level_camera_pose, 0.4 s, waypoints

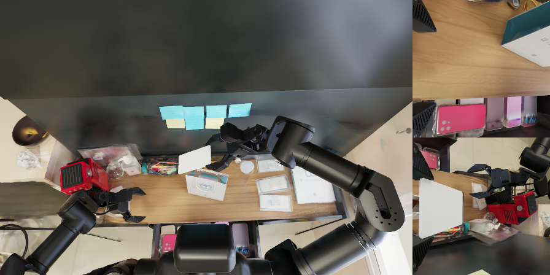R -9 854 357, -71 71 -1, -1 0 100, 80. L -304 1159 237, 54 84 9, 9 5 -99, 97. Camera 1255, -2 89 46, 100 2 0
R498714339429571499499500600080 L424790309554584509509505401097

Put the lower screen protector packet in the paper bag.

R498714339429571499499500600072 L429803267556583504505501400097
